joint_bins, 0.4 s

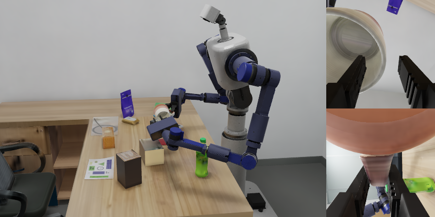R joints -99 102 75 -123 60 67 12, 316 41 255, 33 93 -14, -4 -13 -99, 15. L joints 58 78 -63 -91 -109 54 -115, 406 99 241, 16 -98 11, 94 12 -32, 29. Camera 562 1773 913, -10 -93 -34, -99 11 0

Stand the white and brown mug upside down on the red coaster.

128 128 128 128 128 128 128 0 131 122 122 127 123 134 130 106
